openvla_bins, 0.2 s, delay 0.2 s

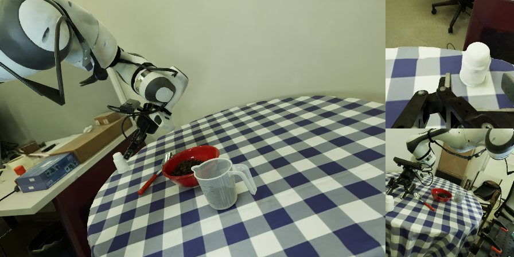R -231 92 856, -57 79 20, -5 -28 96, 66. Camera 329, -32 -90 -31

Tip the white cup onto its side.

124 133 130 128 127 128 192
